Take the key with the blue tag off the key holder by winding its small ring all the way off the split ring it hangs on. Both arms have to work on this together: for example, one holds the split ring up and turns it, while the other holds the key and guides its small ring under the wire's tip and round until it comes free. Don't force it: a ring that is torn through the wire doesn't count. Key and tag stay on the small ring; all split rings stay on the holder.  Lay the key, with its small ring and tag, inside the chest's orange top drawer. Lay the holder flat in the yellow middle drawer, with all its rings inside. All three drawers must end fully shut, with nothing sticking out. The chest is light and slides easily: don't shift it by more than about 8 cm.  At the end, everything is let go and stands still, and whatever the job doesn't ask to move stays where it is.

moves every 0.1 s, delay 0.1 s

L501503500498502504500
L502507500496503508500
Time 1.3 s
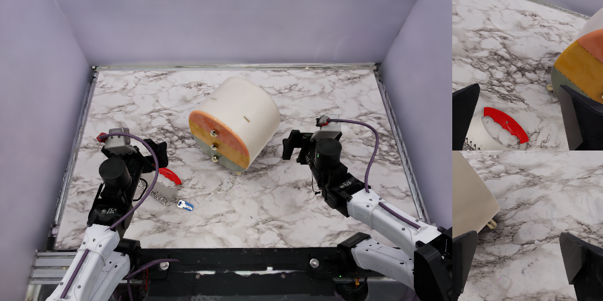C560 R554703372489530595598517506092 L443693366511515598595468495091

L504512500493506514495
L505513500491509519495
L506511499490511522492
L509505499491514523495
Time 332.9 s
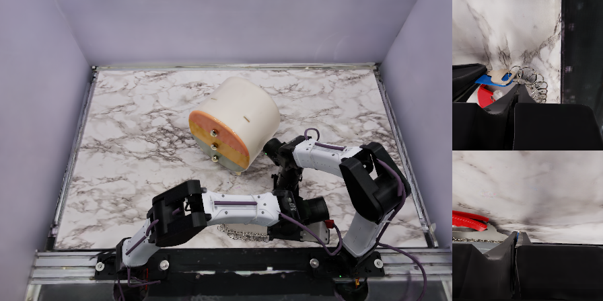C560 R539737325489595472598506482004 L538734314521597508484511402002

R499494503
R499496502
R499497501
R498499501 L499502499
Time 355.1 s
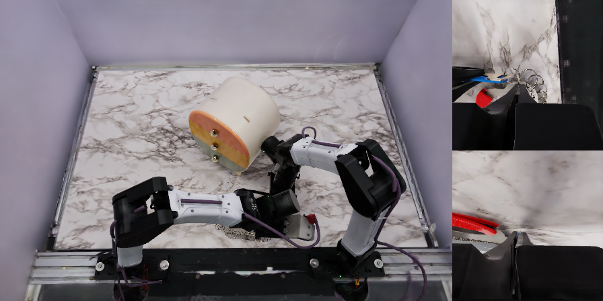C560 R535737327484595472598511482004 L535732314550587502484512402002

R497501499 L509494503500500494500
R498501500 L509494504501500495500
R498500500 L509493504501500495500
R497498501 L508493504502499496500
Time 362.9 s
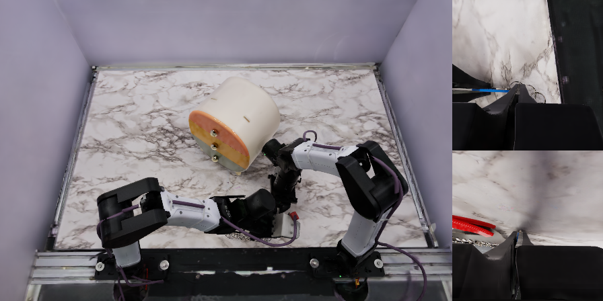C560 R536739325482595473598514483004 L538733313577564496484514402002

R503499501501501503497 L497504498497501494500
R502499501502501502497 L496505498497500496500
R502499501 L496505498498500498500
R501499502 L496505499
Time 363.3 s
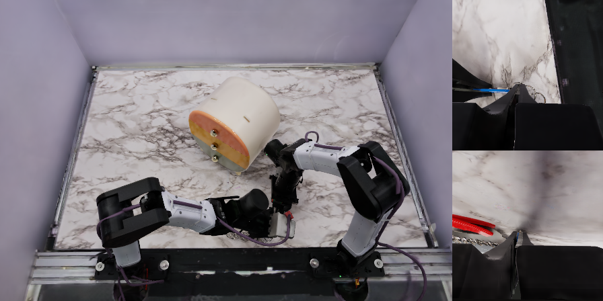C560 R536739325480594473597515482004 L538732313582558495484514402002

R502499503 L496505499
R502499502 L496506499
L496506499
L496505499
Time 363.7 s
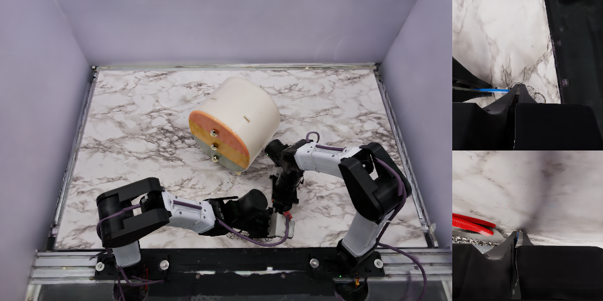C560 R536739325480594474597516483004 L538732313582557495484514402002

L496505499
L496505499
L496505499
L496505499
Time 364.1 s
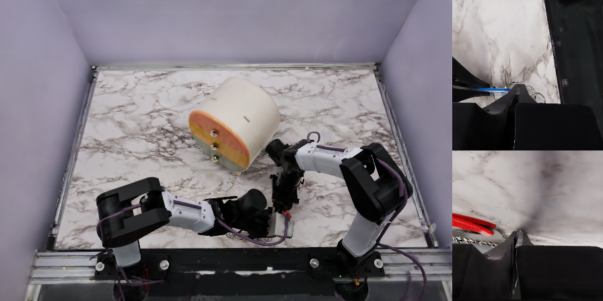C560 R536739326479595475597517483004 L538732313583556494484513402002

L496505499
L496505499
L497505499
L497505499
L497505499
L497505499
L497505499
L497504499
L498503500
L498503500
L499502500
L499502500499500502514
L499502500499500502511
L500500501500500501508
L502496503
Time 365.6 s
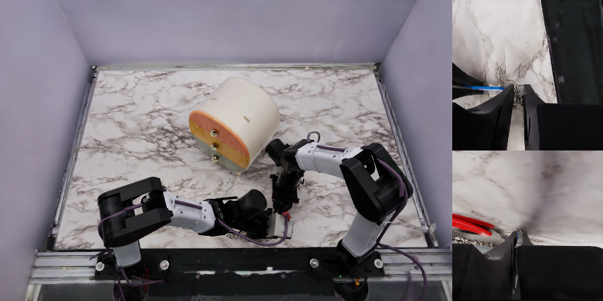C560 R536739326479595475597517483003 L537734312581558493483511402014

L502496503
L502496503
L502496503
L502496503
L501497503501499501500
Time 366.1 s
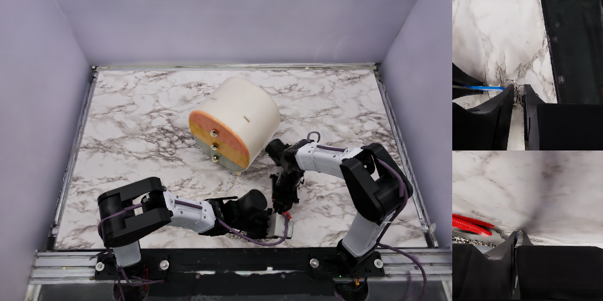C560 R536739326479595475597517483003 L537734312581558493483511402014

L500498503502499502500
L499499504502499505500
L498500504503498507500
L498500503503499507500
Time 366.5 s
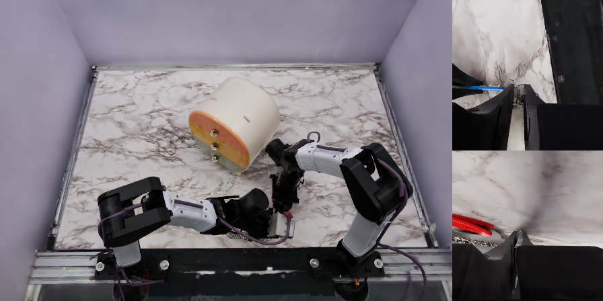C560 R536739326479595475597517483003 L537734312579561492483509402014

L498501503504498506500
L498501504504499504500
L498501504504499503500
L498500504503499502500
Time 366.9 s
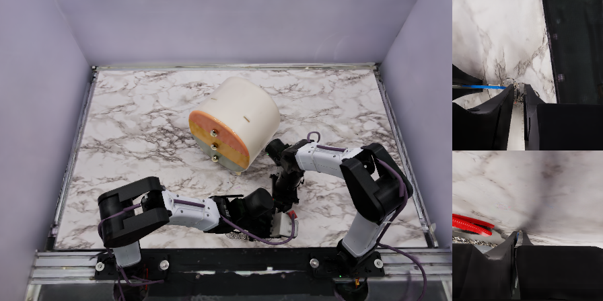C560 R536739326479595475597517482003 L537734312576565493483509402014

L499500503503500501500
L500499504503500500500
L500499503
L500499503
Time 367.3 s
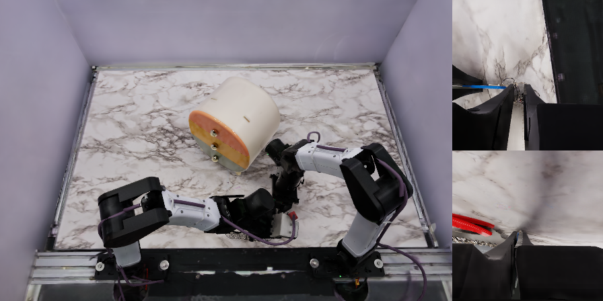C560 R536739326479595475597517482003 L537734312576565493483510402014

L500499503
L500499503
L500499503
L499500503
L499500503
L499499503
R502500499 L499499502501499501500
R504500499 L499498502501498502500
R505500499 L499497503501498503500
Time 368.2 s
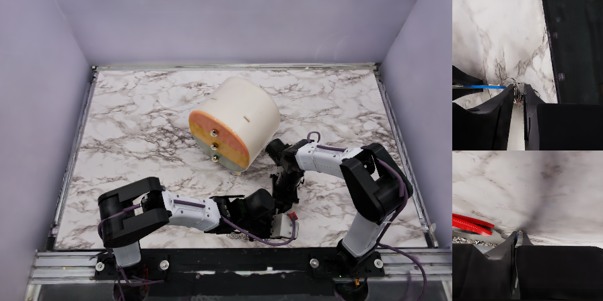C560 R536739326479595475597517482003 L537734312575565494483511402014

R506500498 L499496503501498503500
R505500497 L499496501
R504500496 L499497499500500504500
L501497497500501505500
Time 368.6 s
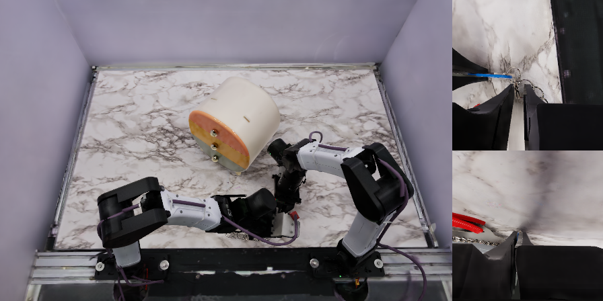C560 R538739325480594473597515482003 L536734314573569497485512402014

R499502504 L503497497500501508500
R499502504 L505497496500501511500
R498502504 L508497495500501512500
R496501505 L513495492500502511500
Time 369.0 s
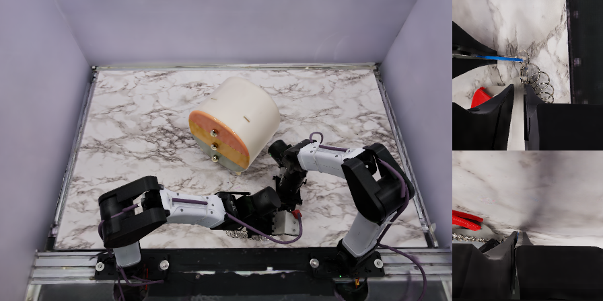C560 R539739324481594473597515483003 L533735317562578503487513402014

R496501505 L513494491500502510500
R496501506 L514494491499501510500
R497501505 L514494492499501510500
R497501504 L516494492499501510500
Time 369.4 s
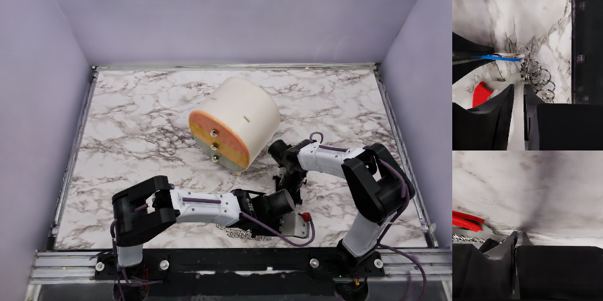C560 R539739325481594473597515483003 L532736317547588506486514402014

R498500503 L515495491499500509500
R499500501 L515495491499500509500
L514496491498500507500
L515496491497499505500
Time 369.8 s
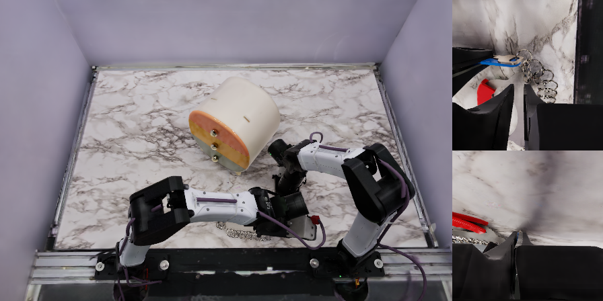C560 R538739325480595475597516483003 L533736317532594509484515403014

L515496490496499500500
L517496489496499496500
L519496488496500494500
L522495489495500492500
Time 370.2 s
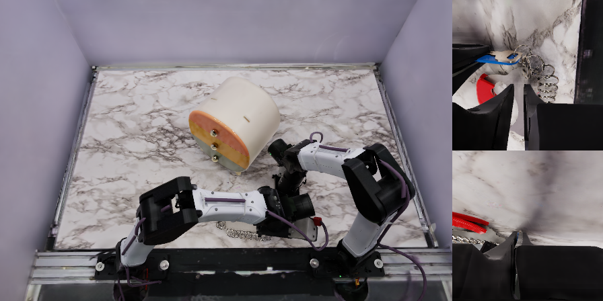C560 R538739325480595475597517483003 L531737317523597510482514403014

L524495489495500491500
L523495491496500491500
L519497492496500492500
L514498494497500494500
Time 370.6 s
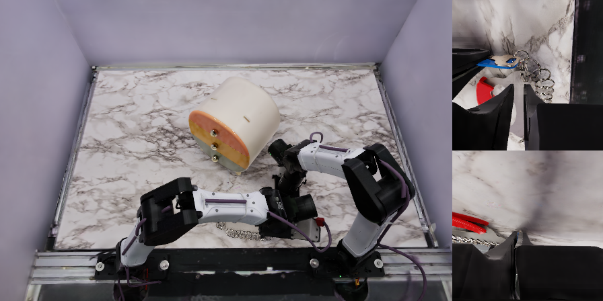C560 R538739325480595475597516483003 L534735316525596509483514402014

L509499497498500496500
L505499499
L502500501
hold
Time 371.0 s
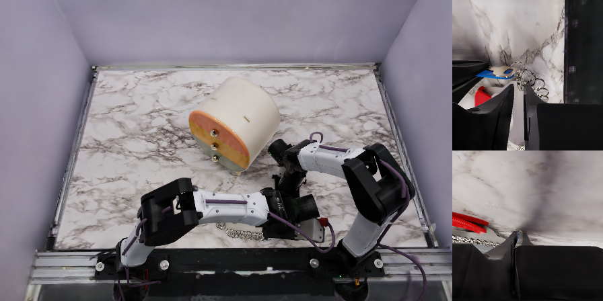C560 R538739325480595475597516483003 L536735315529595507484512402014

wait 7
R500500500
R500500501 L499501501
L499502501
R500500502 L499503501
R500500503 L499503501
R500500503 L500503501
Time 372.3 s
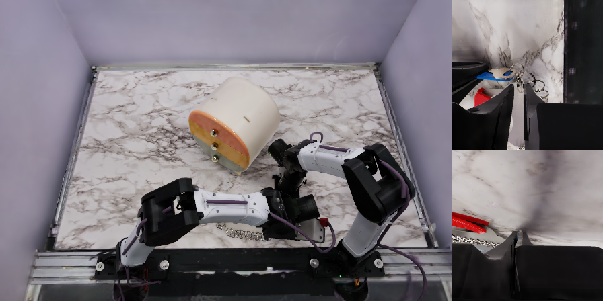C560 R538739325480595475597516483003 L537736315529595507484512402014

R499500503 L500502501
R499500502 L500502501
R499500502
R499500502
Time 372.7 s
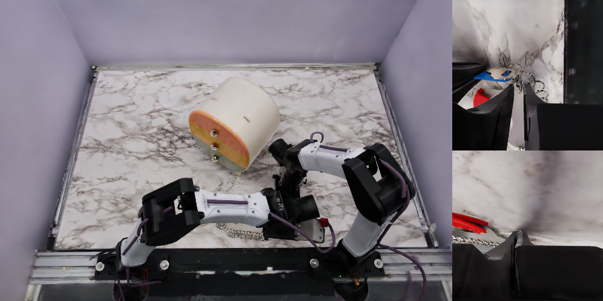C560 R538739325480595475597516482003 L537736315529595507484512402014

R499500503
R499500503
R499500503
hold
hold
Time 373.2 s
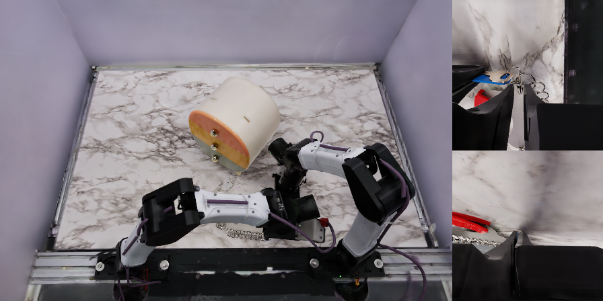C560 R538739326479595475597516482003 L537736315530595507484512402014

L498501501
L498501500
L498501500
L498501500
L498501500
L498501500
L498501500
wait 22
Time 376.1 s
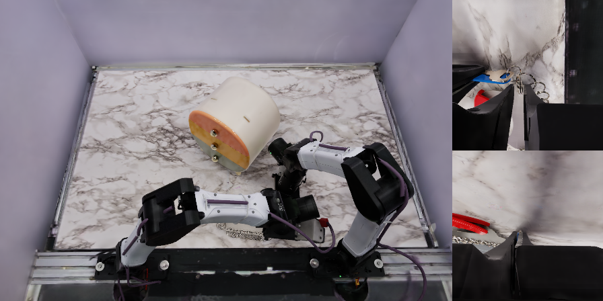C560 R538739326480595475597516483003 L537736315530595507484512402014

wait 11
L500499500500500500495
L500499500500500500495
L500499500500500500495
L500498500500500500495
L500498500500500500495
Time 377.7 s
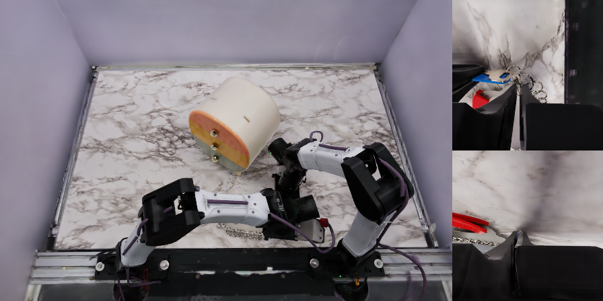C560 R538739326480595475597516483003 L537736315529595507484512402008

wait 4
L500499499500500500508
L500499499
hold
hold
hold
L500498500500500499500
L500497500499500498500
L500496500499500496500
L500495500499501494500
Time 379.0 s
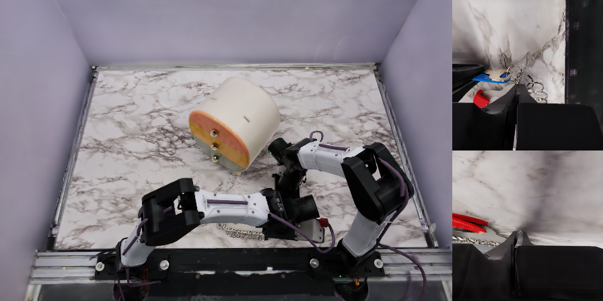C560 R538739326480595475597516483003 L537736315530595507484512402003

L501495500499501493500
L502494500498501494500
L503495500498501495500
L503495500498501496500
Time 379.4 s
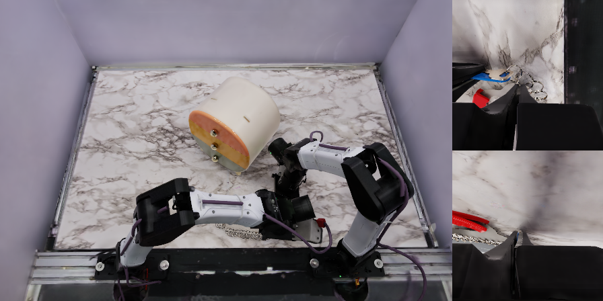C560 R538739326478594474597517482003 L536736315533594507484513402003

L503495500499501496500
L503495500499500497500
L503495500499500497500
L503496500
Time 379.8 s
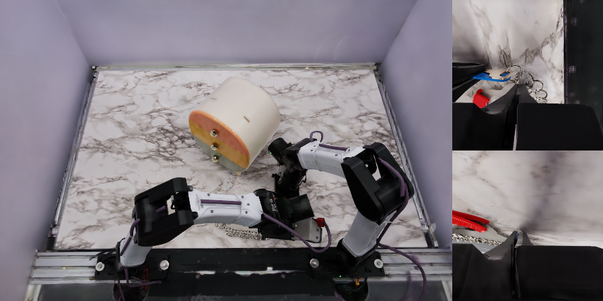C560 R538739326478594474597517482003 L536736315534594506484513402003

L503496500
L503497500
L502498500
L502499501
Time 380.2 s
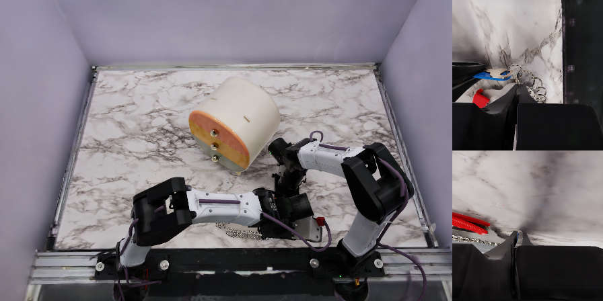C560 R538739326479594474597517482003 L536735314535593505484512402003

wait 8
L501500500500500500505
hold
hold
L502500500
L502500499
L502500499
L502500500
L502500500
L502500499
L502500499
hold
hold
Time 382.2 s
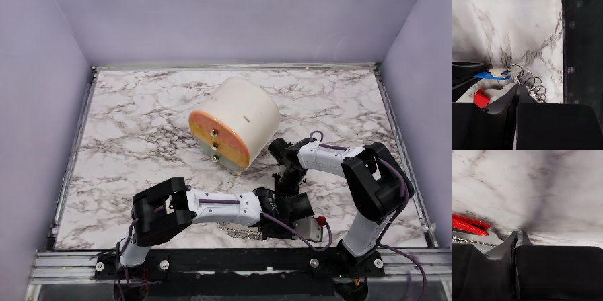C560 R538739326480595475597516483003 L537734315536593505484512402003

hold
R498500499
R498500499
hold
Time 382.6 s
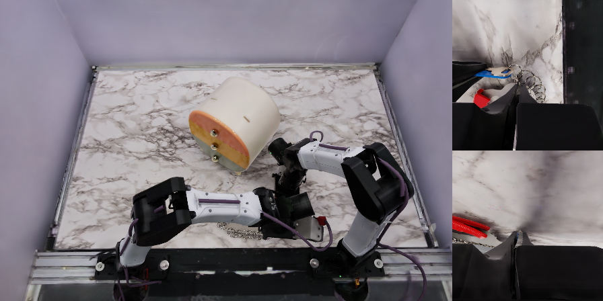C560 R538739326480595475597516483003 L537734315537593505484512402003

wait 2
R499500500 L500502501500500502500
R498500501 L500502501
R498499502 L500503501501499505500
R497499503 L499503501501499507500
R497499504 L498503502501499508500
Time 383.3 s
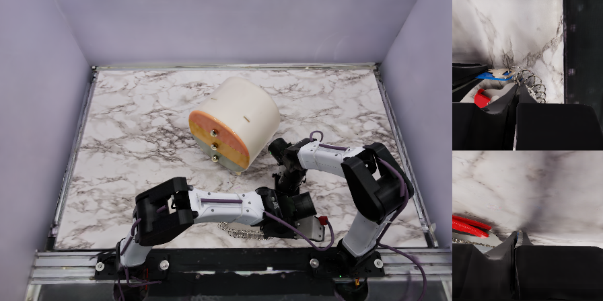C560 R538739326480595475597516483003 L538734315535594506484512402003

R496499506 L497503501501499508500
R496498506 L497502501502499508500
R496498506 L497502501502499509500
R496498505 L497502501502499508500
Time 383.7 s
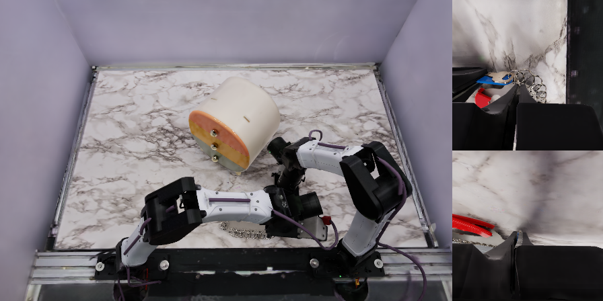C560 R538739327480595475597516483003 L538735315528596506483511402003

R497498505 L496502500502499507500
R497498504 L495502500502499505500
R498498503 L495501499501499503500
R498498502 L495501498
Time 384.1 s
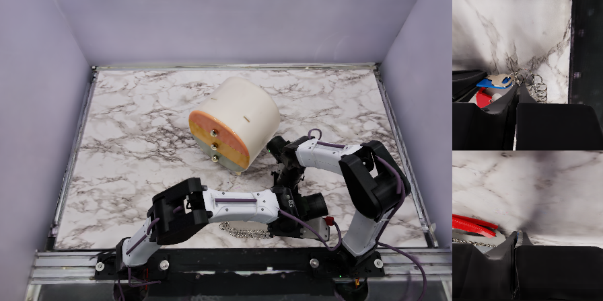C560 R537739328480595475597516483003 L539735316523597507483511402003

R498498502 L496501498
R498498502 L496501498
R498498501 L497501498
L498501499
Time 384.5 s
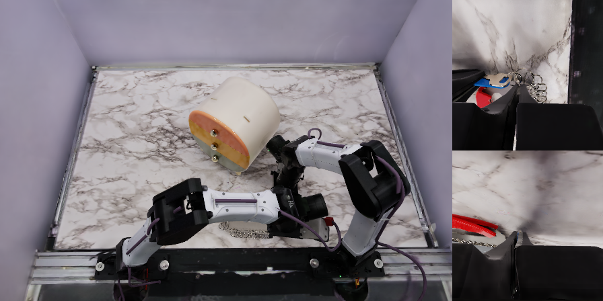C560 R537739329480595475597516483003 L538735316522597508483512402003

L498501499
hold
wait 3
R499500501 L499501500500500499500
L499500500500500496500
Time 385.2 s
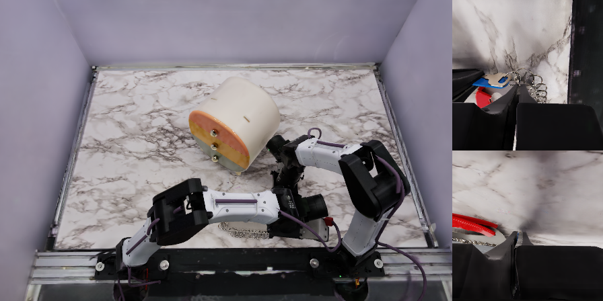C560 R537739329480595475597516483003 L538735316522597508484512402003

L499499499499501492500
R499500502 L501495499498501487500
R499500503 L501495498497502485500
R500501503 L504494498496503484500
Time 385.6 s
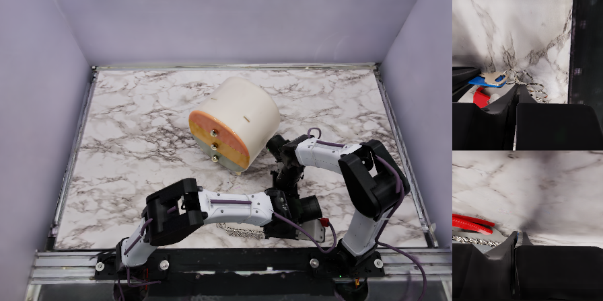C560 R537739329479594474597516483003 L536736316527596510484514402003

R501502504 L506494496495504483500
R501501505 L506494496494504483500
R501501505 L506494496495504485500
R502501505 L506494496495504487500
